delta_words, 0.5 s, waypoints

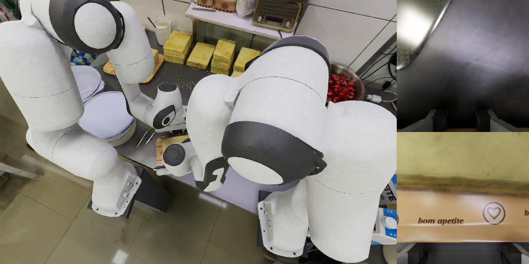R -86 788 231, -2 99 13, 99 0 15, 69. L -115 788 424, 3 99 -14, 99 0 15, 27. Camera 802, -1 88 47, 100 2 0

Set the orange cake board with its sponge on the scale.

R left 3 up 9 away 12 tipaway 0 open 3 L right 1 up 10 near 12 tipaway 0 open 3
